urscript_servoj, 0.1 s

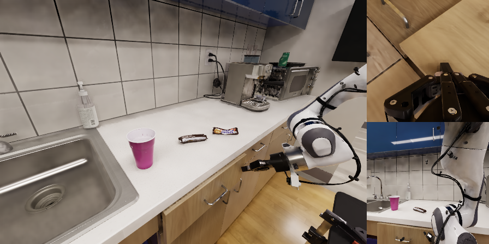R joints -74 51 33 -128 95 147 -129, 482 -181 78, 74 41 -53, 3 77 64, 1. Camera 302 370 541, 66 -62 -42, -68 -74 2
servoj([-1.2949, 0.8817, 0.5738, -2.2411, 1.6588, 2.5633, -2.2563])
rq_move(253)

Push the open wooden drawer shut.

servoj([-1.2797, 0.9532, 0.5862, -2.1700, 1.7405, 2.5675, -2.3307])
rq_move(255)
